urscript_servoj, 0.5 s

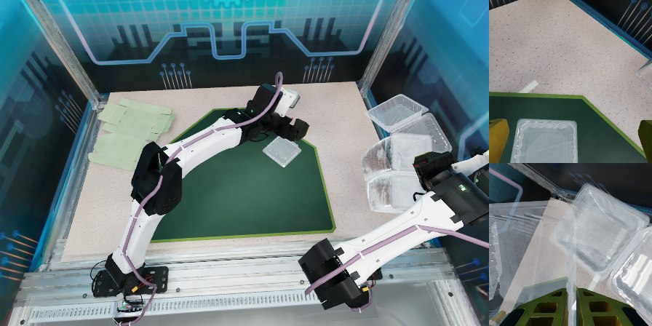R joints -68 47 64 -62 -41 19, 176 -446 296, 81 -25 -54, -58 -47 -66, 5. L joints -48 130 115 -20 8 -10, 413 -183 184, 46 -70 -55, -73 -65 22, 92. Camera -136 -6 824, 53 -3 -85, -6 -100 0
servoj([-1.1938, 0.8176, 1.1149, -1.0861, -0.7146, 0.3232]) # right
rq_move(242) # right
servoj([-0.8301, 2.2605, 2.0148, -0.3405, 0.1346, -0.1780]) # left
rq_move(2) # left

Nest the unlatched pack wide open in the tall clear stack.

servoj([-1.3883, 0.9206, 1.1927, -1.2554, -0.6599, 0.5841]) # right
rq_move(255) # right
servoj([-0.8641, 2.4475, 2.1140, -0.4959, 0.0180, 0.0163]) # left
rq_move(0) # left
